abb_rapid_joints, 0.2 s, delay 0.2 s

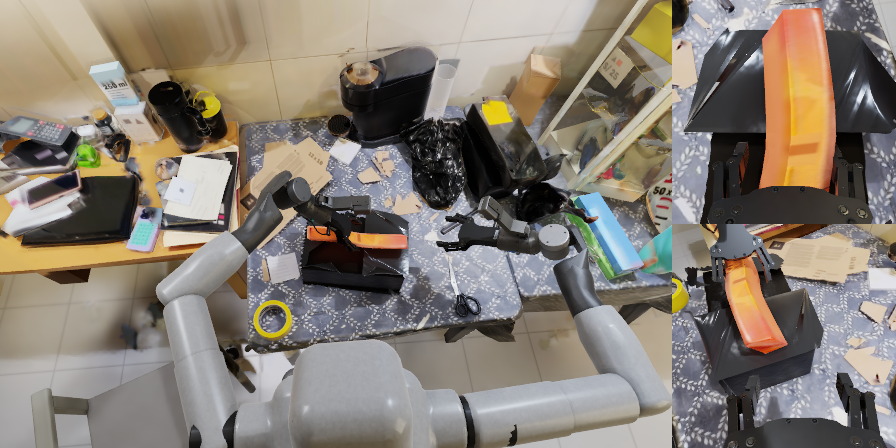R joints 59 84 -67 -91 63 7 56, 448 -290 222, 40 78 -48, 89 -46 0, 71. L joints -83 21 86 -68 -39 28 -64, 477 -59 167, -9 -62 -78, -99 16 0, 71. Camera 8 14 1187, 45 -2 -89, -6 -100 -1
T_ROB_R: MoveAbsJ [58.9,84.1,-67.1,-90.5,62.8,7.4,56.1], vmax, fine, tool0;
T_ROB_R: g_MoveTo 71.5;
T_ROB_L: MoveAbsJ [-83.3,20.9,85.6,-67.6,-39.3,27.5,-64.4], vmax, fine, tool0;
T_ROB_L: g_MoveTo 71.4;

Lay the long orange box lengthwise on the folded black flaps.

T_ROB_R: g_MoveTo 72.3;
T_ROB_L: MoveAbsJ [-83.8,23.3,84.2,-68.5,-40.8,26.4,-65.8], vmax, fine, tool0;
T_ROB_L: g_MoveTo 72.4;
